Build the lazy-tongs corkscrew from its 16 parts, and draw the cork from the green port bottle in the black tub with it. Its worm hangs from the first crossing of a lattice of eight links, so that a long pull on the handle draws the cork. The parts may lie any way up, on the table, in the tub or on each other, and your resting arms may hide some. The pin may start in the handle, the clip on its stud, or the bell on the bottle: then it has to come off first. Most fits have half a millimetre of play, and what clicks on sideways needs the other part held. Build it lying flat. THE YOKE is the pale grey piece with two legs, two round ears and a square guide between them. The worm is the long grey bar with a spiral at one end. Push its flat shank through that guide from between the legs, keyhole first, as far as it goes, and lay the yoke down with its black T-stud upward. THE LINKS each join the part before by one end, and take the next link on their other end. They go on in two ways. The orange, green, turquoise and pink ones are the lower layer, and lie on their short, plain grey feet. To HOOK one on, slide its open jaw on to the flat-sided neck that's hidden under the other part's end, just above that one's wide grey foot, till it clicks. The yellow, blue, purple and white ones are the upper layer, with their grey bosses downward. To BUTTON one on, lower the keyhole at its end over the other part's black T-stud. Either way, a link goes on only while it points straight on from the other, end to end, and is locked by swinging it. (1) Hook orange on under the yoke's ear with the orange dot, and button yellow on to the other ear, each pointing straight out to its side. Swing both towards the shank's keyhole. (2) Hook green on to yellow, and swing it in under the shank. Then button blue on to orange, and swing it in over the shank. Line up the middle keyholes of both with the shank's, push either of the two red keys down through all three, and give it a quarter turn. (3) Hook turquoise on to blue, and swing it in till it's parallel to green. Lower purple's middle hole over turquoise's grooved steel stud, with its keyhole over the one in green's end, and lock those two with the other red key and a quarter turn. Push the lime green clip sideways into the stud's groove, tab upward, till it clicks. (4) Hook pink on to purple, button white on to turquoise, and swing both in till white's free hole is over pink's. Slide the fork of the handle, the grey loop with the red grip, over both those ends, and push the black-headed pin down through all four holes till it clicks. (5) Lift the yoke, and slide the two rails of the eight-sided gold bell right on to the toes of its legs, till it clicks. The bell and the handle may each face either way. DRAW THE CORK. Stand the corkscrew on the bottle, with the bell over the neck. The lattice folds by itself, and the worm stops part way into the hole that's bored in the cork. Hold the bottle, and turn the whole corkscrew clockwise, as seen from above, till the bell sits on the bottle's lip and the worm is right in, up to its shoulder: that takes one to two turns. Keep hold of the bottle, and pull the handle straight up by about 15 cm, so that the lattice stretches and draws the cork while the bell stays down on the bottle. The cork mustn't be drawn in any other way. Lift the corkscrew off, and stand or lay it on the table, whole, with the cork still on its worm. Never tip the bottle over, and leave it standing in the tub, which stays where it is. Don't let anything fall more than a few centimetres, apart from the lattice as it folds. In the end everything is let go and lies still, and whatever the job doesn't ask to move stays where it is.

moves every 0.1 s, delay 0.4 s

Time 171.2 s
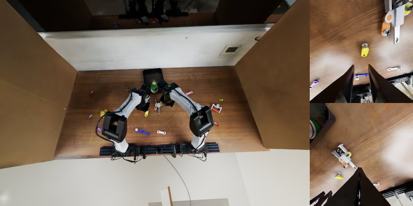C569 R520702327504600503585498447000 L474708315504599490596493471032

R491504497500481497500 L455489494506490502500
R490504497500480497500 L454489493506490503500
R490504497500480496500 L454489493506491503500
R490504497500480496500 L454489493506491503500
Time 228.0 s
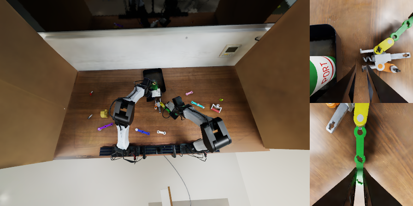C569 R532724312482597518570500572014 L499719346551586505506502400023

L497502497
L497502497
L497502497
L497502498
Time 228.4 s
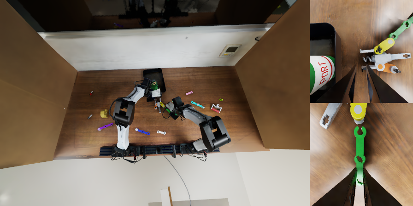C569 R533725311484597516571500570014 L499720346551586505508501400023

L497502498
L498502498
L498502497
L498502498
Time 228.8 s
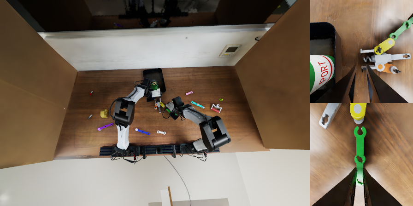C569 R533725311485597516571500570014 L499720346551586505508501400022

L498502498
L498502499
L499502499
L499502499
L499502500
L499502500
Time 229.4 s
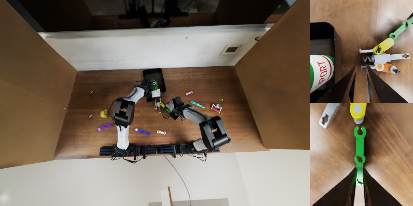C569 R533725311485597516571500570014 L499720346551586505508501400022

hold
L499501500500500501478
L499500500499500501478
L499501503501500501493
L499501504
L499501504
L499501503
L500501503
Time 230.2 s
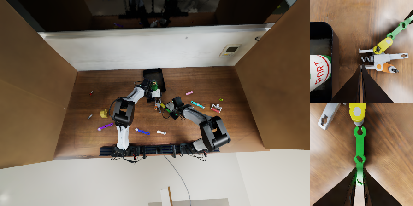C569 R533725311485597516571500570014 L499720345552586503508499400004

L500501503
L499501503
L499501503
L500501503
L500501503
L499501503
L499501503
L500500503
R499500498 L500500502
R498500497500502500490 L500501503
R497500496500503499490 L500500503
R496499495500504499490 L499500503
R496499494500505500490 L499501503
R497499495500505500490 L500500503
R498499496501504500490 L500500503
R498499497501503500490 L500500503
R499499497 L499501503
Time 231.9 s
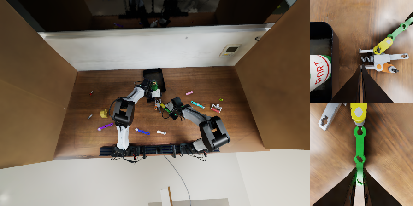C569 R533725311485598516572499569014 L499720345552586503508499400004

R499499497 L499501503
R499499497 L500501503
R499499497 L500500503
R500499498 L500500503
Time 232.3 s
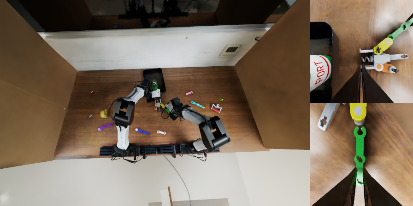C569 R532725310486598516575499567014 L499720345552586503508499400004

L499500503
L499500503
L499501503
L500500503
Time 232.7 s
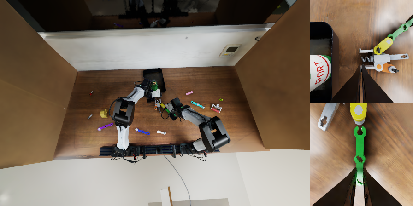C569 R532726310486598517575499566014 L499720345552586503508499400004

L500500502
L500500503
L499501503
L499501503
R499500501 L500500503
R498502501 L500500503
R497502502 L500500503
R497501502 L500500503
R497501503 L499500503
R496501505 L499501503
R496501506 L500501503
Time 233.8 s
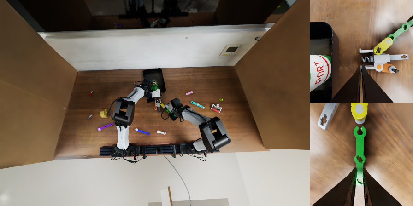C569 R532726309486598517575499566014 L499720345552586503508499400003

R495501507 L500500503
R494501508 L500500503
R493501510 L499500503
R492501511 L499500503
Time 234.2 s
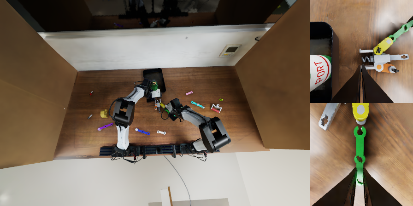C569 R532726309486598517575499566014 L499720345552586503508499400003

R492501511 L500501502
R492501511 L500500502
R492501511
R492501511
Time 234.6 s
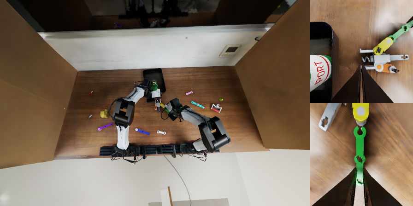C569 R531726310487598517575499566014 L499720345552586503508499400003

R491501512
R491501513
R490501513 L502500498
R491501511 L503500497
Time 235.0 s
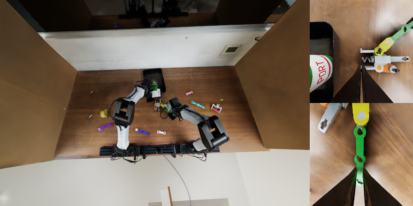C569 R530726311486598517575499566014 L499720345551586504508500400003

R492501510 L502500497
R492501509 L503501497
R492501509 L502501497
R493501509 L502501497
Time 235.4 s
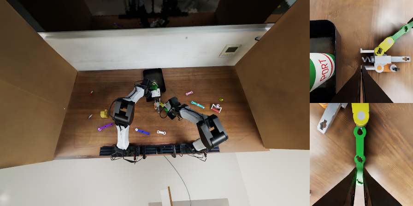C569 R529726312487598517575498566014 L498720346550587505509501400003

R493501509 L502501497
R493501509 L502501497
R493500508 L502501497
R495500505 L502501497
R496500505 L502501497
R496500505 L502501497
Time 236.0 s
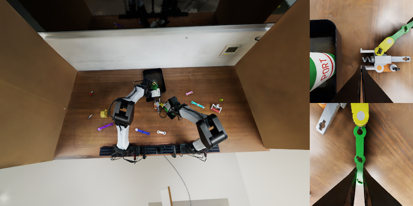C569 R529726313488598517575498566014 L498720346550587505509501400003

R496500505 L502501497
R496500505 L502501497
R496500505 L502501497
R496500505 L502501497
R496500505 L502501497
R496500505 L502501497
R496500505 L502501497
R499499516501494500490 L502501497
R501499525500489499490 L502501497
R503499530501485500490 L502501497
R501498528502486501490 L503501496
R501498518501482501490 L503501496
R499498514501478500490 L503501496
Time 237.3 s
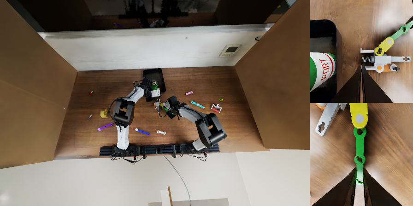C569 R529726314488598516574498567014 L498720347550586506509501400003

R495498505501485501490 L503501496
R491498498501493502490 L503501496
R490498494500500503490 L503501496
R489499492500502503490 L503501496
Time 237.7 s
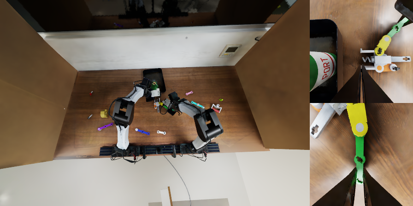C569 R530726320488598513564497577014 L497720347550586506509502400003

R488499491500503503490 L503501496
R489499491500501504490 L503501496
R490499492499500504490 L503501496
R492499495499497504490 L503501496
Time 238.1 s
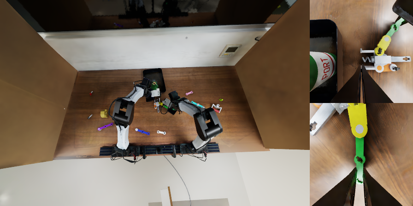C569 R530726321489598514560496580014 L497720347550586506509502400003

R494499498499494504490 L503501496
R496499500499493504490 L503501496
R496499500499493504490 L503501496
R495499500499494505490 L503501496
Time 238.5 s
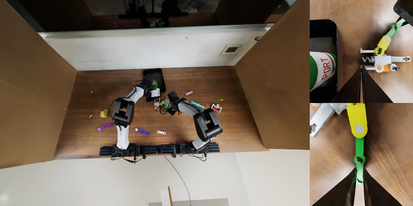C569 R530726320490598515563494578014 L497720347550586506509502400003

R495499500499495505490 L503501496
R495499500499496505490 L503501496
R495499500499496504490 L503501496
R495499500499497504490 L503501496
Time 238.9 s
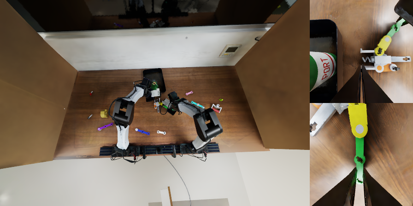C569 R530726320490598515561494579014 L497720347550586506509502400003

R495499500499497504490 L503501496
R495499500499498503490 L503501496
R495498500500498503490 L503501496
R495498501 L503501496
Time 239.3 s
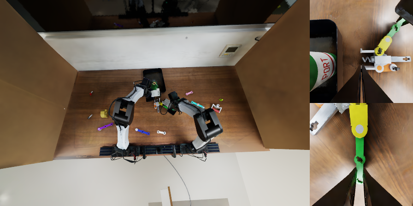C569 R530726320489598514559495580014 L497720347550586506509502400003

R496498501 L503501496
R496498501 L503501496
R496498501 L503501496
R496498501 L503501496
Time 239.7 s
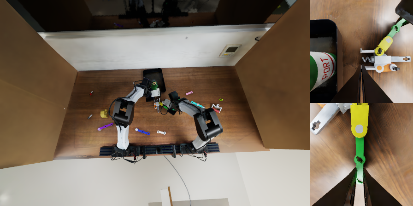C569 R530726320487598513558497581014 L497720347550586506509502400003

R494499495501508502490 L503501496
R492500490501515502490 L503501496
R489500486501522502490 L503501496
R487500483500525502490 L503501496
R486501484500527502490 L503501496
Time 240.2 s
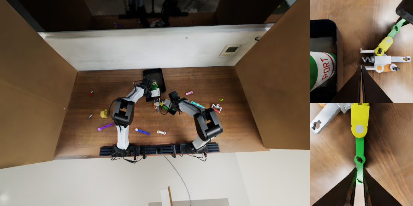C569 R530726320487598513558497582014 L497720347550586506509502400003

R486501485500529502490 L504501496
R486501487501529502490 L504501495
R486500488501530502490 L504501495
R487500491501530501490 L504501495
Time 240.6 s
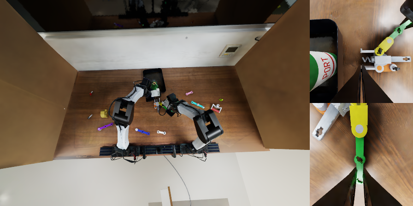C569 R527726317489598516571496571014 L497720347550586506509502400003

R488500492502531501490 L504501495
R489500495502531500490 L504501494
R495501500502533497490 L504501495
R499501504503534495490 L503501496
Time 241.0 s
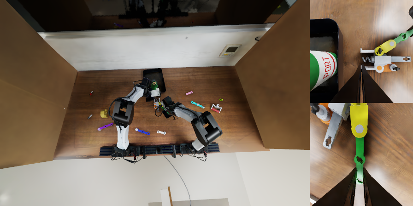C569 R522726313492598517586498551014 L497720347550586506509502400003

R499500505503533493490 L502501497
R499500507504533493490 L502501497
R499501508504532493490 L502501497
R504501509505524493490 L502501497
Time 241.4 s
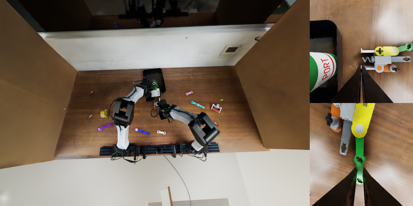C569 R514726309491598516596504529014 L498720347551586506508502400003

R505502509505522493490 L502501497
R506502510505521492490 L502501497
R506502510505521492490 L502501497
R507502510505520492490 L502501497
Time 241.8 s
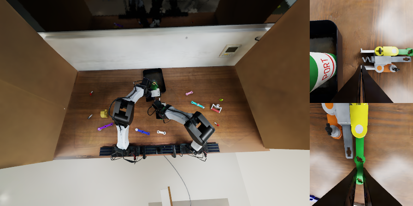C569 R508726309496599516600504502014 L498720347551586506508502400003

R507502511505519492490 L502501497
R507503511505519492490 L502501497
R508503511505517492490 L502501497
R511503511505513492490 L502501497
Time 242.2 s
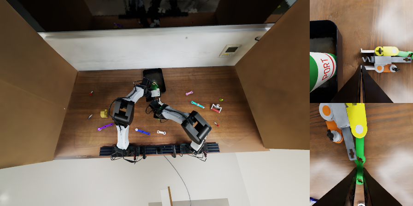C569 R505725309498599515599504485014 L498720347551586506508502400003

R513503510505509492490 L502501497
R515503509505506492490 L502501497
R516503509505505492490 L502501497
R516503509505504491490 L502501497
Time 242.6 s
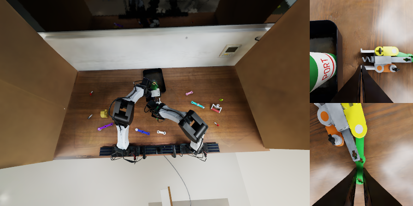C569 R503725309501599514596503471014 L498720347551586506508502400003

R516503509505504491490 L502501497
R516503509505504492490 L502501497
R516502508505503492490 L502501497
R514502507505502493490 L502501497
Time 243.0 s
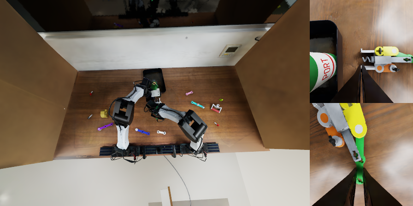C569 R502725310501599514595503468014 L498720347551586506508502400003

R514502507505502493490 L501501497
R512501507504502494490 L500501497
R511501506504501495490 L500500497
R508500505503501496490 L500501497
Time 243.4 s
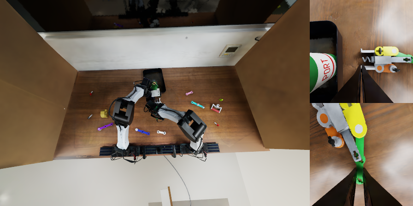C569 R503726310503599515594502467014 L498720347551586506508502400003

R507500505503500497490 L500501498
R506500504502500498490 L500500498
R505500504 L500500498
R505500504 L500500498
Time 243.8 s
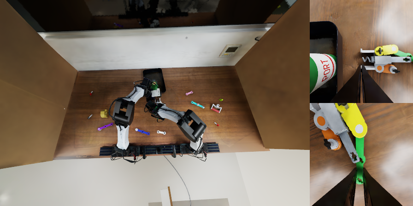C569 R504726310507598516594499466014 L498720347551586506509502400003

R505500504 L500501498
R505500504 L500501498
R505500503 L500500498
R504500503 L500500498
R504500503 L500501498
R504500503 L500501498
R504500503 L500501497
R504500503 L500500498
R504500503 L500500498
R504500503 L500501498
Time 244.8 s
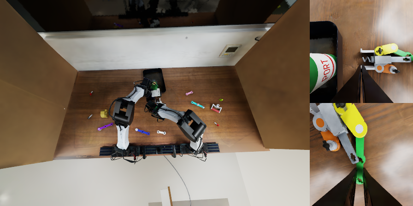C569 R505726310508598517594499466014 L498720347551586506509502400003

R504500503 L500500498
R504500503 L500500498
R504500503 L500500498
R503500503 L500500498
R503500503 L500500498
R502500503501502499490 L500500498
R500500504501504499490 L500501498
R499500504500506499490 L500500498
R496500504500507499490 L500500498
R493500504500508501490 L499501498
R491499504499508502490
R490499504499508502490
R488499503499508503490
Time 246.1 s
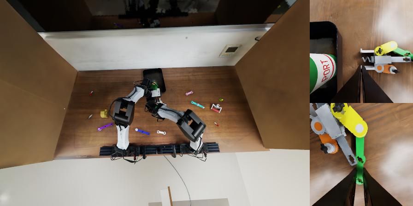C569 R506726311511598517593497462014 L498720347551586506509502400003

R486499502499508504490
R485499502498509505490
R483499501498509505490 L498501501
R482499501497509506490 L498501501
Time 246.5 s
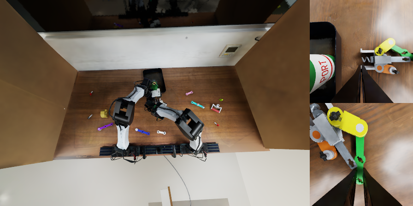C569 R506726312515597517589494455014 L499720346551586505509501400003

R481499500497508506490 L498500502
R481499499497508507490 L497501502
R480499498497508507490 L497500502
R479499498497509508490 L497500503
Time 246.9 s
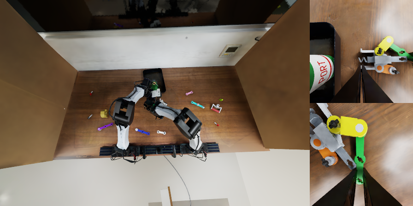C569 R506726314518597516585493448014 L499720346552585504508500400003

R480499497497506508490 L497500503
R480499496497504508490 L496500504
R481499495496502508490 L496501504
R481499495496501508490 L496500504
